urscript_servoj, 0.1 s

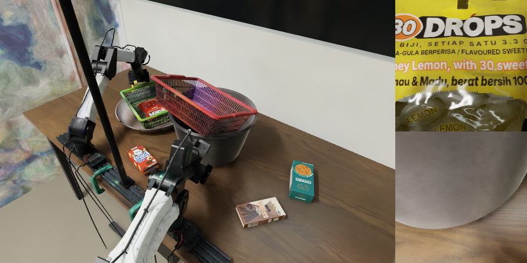R joints 18 0 9 -39 1 15, 191 -193 121, 83 24 -50, 16 -97 -20, 89. L joints 23 144 120 -39 -13 -25, 528 525 38, 31 39 -86, 79 -62 1, 69. Camera -283 -571 759, 60 48 -64, 63 -77 1
servoj([0.3153, 0.0014, 0.1634, -0.6806, 0.0171, 0.2563]) # right
rq_move(0) # right
servoj([0.4026, 2.5185, 2.1008, -0.6820, -0.2237, -0.4384]) # left
rq_move(58) # left

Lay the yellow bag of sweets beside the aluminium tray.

servoj([0.4049, 2.5077, 2.1375, -0.7323, -0.2098, -0.4335]) # left
rq_move(55) # left
